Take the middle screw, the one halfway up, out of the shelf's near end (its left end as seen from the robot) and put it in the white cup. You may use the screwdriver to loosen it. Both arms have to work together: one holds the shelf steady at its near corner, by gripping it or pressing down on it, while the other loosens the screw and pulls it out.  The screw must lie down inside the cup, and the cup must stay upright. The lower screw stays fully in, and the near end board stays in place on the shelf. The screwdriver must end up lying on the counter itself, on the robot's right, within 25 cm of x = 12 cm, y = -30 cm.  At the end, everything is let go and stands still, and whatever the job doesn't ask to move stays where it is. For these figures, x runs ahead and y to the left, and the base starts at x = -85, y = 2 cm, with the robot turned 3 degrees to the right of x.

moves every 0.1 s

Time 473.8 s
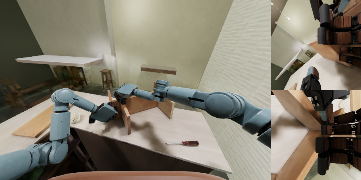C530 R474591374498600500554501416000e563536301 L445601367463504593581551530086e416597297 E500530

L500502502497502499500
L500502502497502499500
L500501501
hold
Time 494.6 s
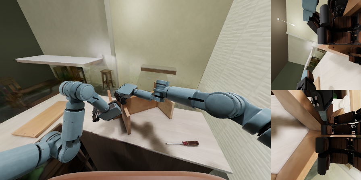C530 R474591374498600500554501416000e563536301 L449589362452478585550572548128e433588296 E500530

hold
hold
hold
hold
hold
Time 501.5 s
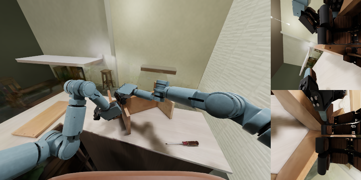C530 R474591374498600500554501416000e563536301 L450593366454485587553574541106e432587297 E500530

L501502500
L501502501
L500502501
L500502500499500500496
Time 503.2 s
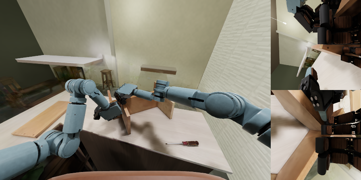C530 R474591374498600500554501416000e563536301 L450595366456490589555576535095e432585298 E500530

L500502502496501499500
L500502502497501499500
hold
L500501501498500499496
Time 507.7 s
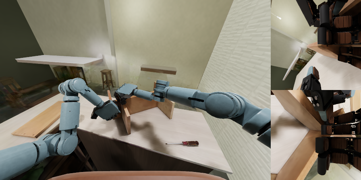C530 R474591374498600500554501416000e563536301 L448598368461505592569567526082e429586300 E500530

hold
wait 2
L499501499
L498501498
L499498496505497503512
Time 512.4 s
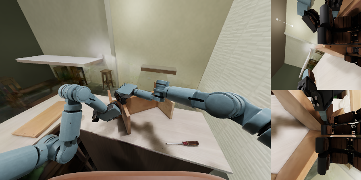C530 R475591374498600501553501416000e563536301 L449594365456481588557570544114e429591296 E500530

L500502501498501500495
L500502501
hold
hold
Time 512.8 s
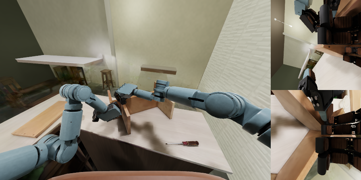C530 R475591374498600501553501416000e563536301 L449594365457482588557571542110e429591296 E500530

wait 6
L500502500499500499496
L501502500
L501502500
L501502501499501500500
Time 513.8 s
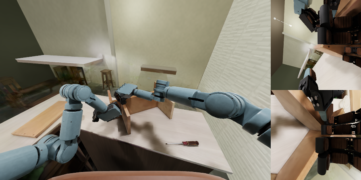C530 R475591374498600501553501416000e563536301 L449595365457483589558571541105e429591296 E500530

L501502501
hold
L501502500499501499500
L501502500
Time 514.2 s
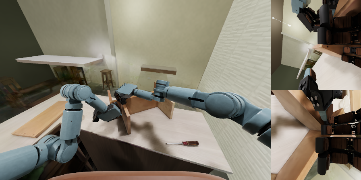C530 R475591374498600501553501416000e563536301 L449596366457485589558571540103e429591296 E500530

L500502501498500500493
L500502502497501500493
L501501502
L500501501498500499500
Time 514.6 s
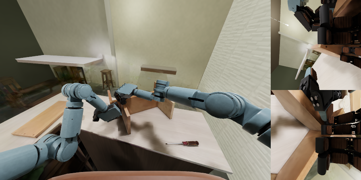C530 R475591374498600501553501416000e563536301 L449597366459488590559572537096e429590297 E500530

hold
hold
hold
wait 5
L500501501499501500496
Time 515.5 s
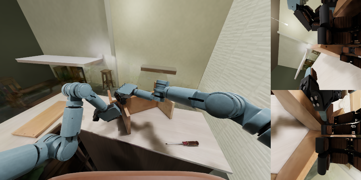C530 R475591374498600500553501416000e563536301 L449597366459490590560572536095e429589297 E500530

L500502502497502499500
L500501503497501499500
L500501502497501499500
L501501502497502499500
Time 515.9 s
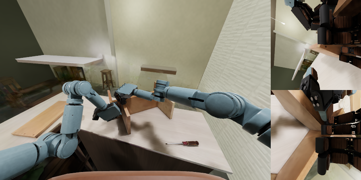C530 R475591374498600500553501416000e563536301 L449597367460494592561573531091e429587298 E500530

L500502502497501499500
L500502502497501499500
L500501502497502500500
hold
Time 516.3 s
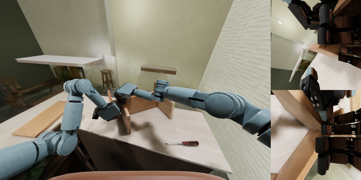C530 R475591374498600500553501416000e563536301 L449598368462498592562574527089e429585300 E500530

L500501501498501499493
L500502502496501499493
L500502502496501499500
L500501502497501499500
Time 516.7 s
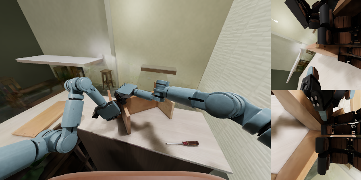C530 R475591374498600500553501416000e563536301 L449599369463503593564574523083e429583301 E500530

hold
Le495499502
Le495500502
hold
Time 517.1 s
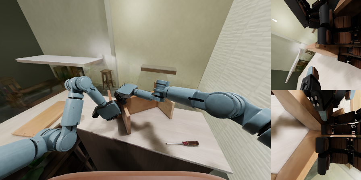C530 R475591374498600500553501416000e563536301 L449599369463504593564574522082e428583301 E500530

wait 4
L500501499
L501500498
L501500498
hold
hold
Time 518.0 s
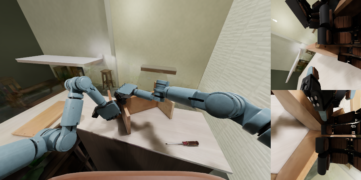C530 R475591374498600500553501416000e563536301 L449598369463504593564574522083e428583301 E500530

hold
hold
hold
hold
hold
hold
hold
L500500499
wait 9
L501501500499501500496
L501502501
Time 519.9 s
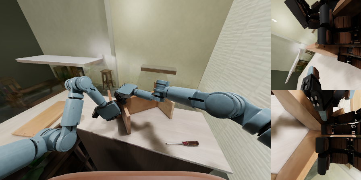C530 R475591374498600500553501416000e563536301 L450599368464505593564574521080e428582301 E500530

L500502501498500499500
L500501501
L500501502499501500500
L501502501498501500500
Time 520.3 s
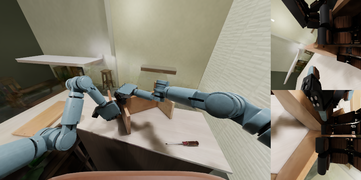C530 R475591374498600500553501416000e563536301 L450599369465507593564574519077e428582302 E500530

L501502501498501499500
L500501501
L500501501
hold
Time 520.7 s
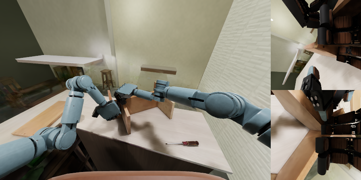C530 R475591374498600500553501416000e563536301 L450600369465508593565574518077e427581302 E500530

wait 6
L500500499
L500500498
L500500498
hold
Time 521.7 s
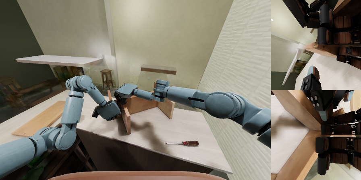C530 R475591374498600500553501416000e563536301 L450600369465508593565574518077e427581302 E500530

hold
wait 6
L500500500500500498500
L499501499501500497500
L498502499502500497500
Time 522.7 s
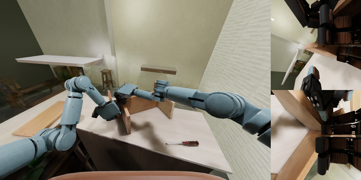C530 R475591374498600500553501416000e563536301 L450600368465508593567572518078e427583302 E500530

L498502499502500496500
L499502499501500496500
hold
hold
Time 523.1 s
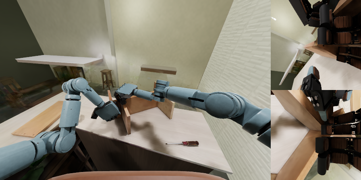C530 R475591374498600500553501416000e563536301 L449600368466508594570569519077e426585301 E500530

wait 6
L499500499501500498500
L498501499502500496500
L498502499502500496500
L498502499502500496500
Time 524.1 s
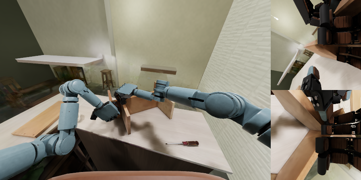C530 R475591374498600500553501416000e563536301 L449601368466508594573565521078e425588300 E500530

L498502499501500496500
L499501499
hold
Le495502500
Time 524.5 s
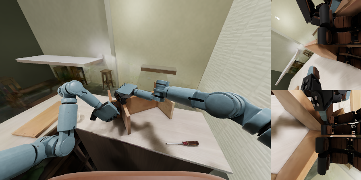C530 R475591374498600500553501416000e563536301 L448601367467508594575563521077e425589300 E500530

Le495502500
hold
hold
hold
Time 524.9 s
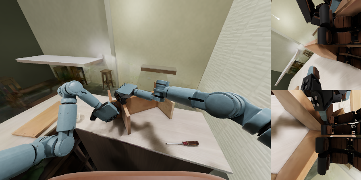C530 R475591374498600500553501416000e563536301 L448601367467508594575563521077e424589300 E500530

hold
hold
L500501499
L501501498
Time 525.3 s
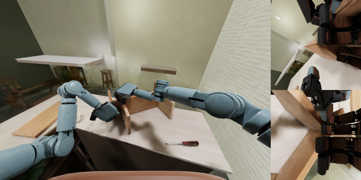C530 R475591374498600500553501416000e563536301 L448601367467508594575562521078e424589300 E500530

L501500498
L501500498
L501500498
L501500498
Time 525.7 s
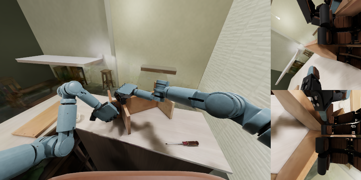C530 R475591374498600500553501416000e563536301 L448601367466508594575562522078e424590300 E500530

L502500498
L501501498e493502501
Le493502501
hold
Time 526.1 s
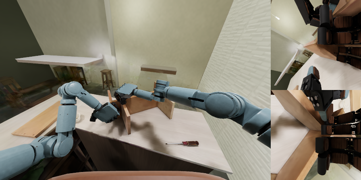C530 R475591374498600500553501416000e563536301 L449601366467509594575562521077e422590300 E500530

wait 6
L501500499
L501500498
L501500498
L501500498
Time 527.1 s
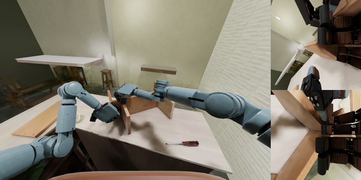C530 R475591374498600500553501416000e563536301 L449601365467508594575562521078e422590300 E500530

L501500498
hold
L501500498e493501501
L501500498e493501501
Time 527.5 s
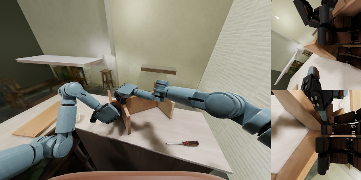C530 R475591374498600500553501416000e563536301 L450601364467509594576562521077e422591300 E500530

L500500498
L501500498
L502501498
hold
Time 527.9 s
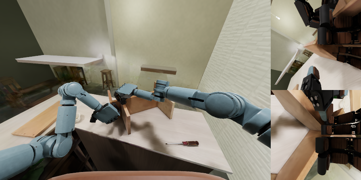C530 R475591374498600500553501416000e563536301 L450601364466508594575562522078e421591300 E500530

hold
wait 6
L500500498
L501500496
L501500497
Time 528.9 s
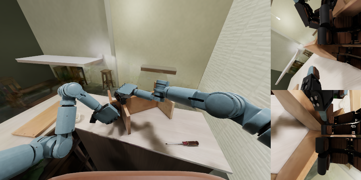C530 R475591374498600500553501416000e563536301 L450601363466508594575562522078e421591299 E500530

L501501497
L502501496
L502500496
L501500497e492501502
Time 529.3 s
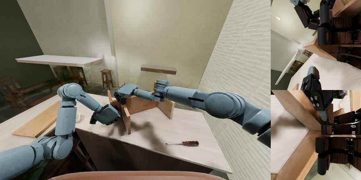C530 R475591374498600500553501416000e563536301 L451601361467509594575562521078e422592299 E500530

L501500498e490501502
L500500499
L501500498
L501500498
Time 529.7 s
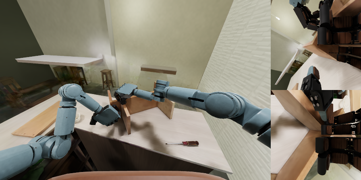C530 R475591374498600500553501416000e563536301 L451601360467508594575562521078e420592299 E500530

L501500498
L501500498
L501501498e493501501
L501501498e491501502
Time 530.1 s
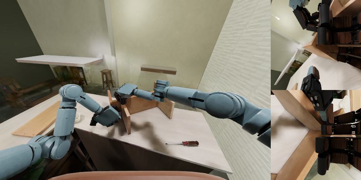C530 R475591374498600500553501416000e563536301 L452601359467509594576562521078e419592299 E500530

L500500498
L500500498
L501500498
L501500498
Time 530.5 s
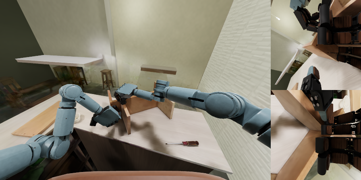C530 R475591374498600500553501416000e563536301 L452601359467508594575562521078e418592299 E500530

hold
Le493500501
Le493500502
hold
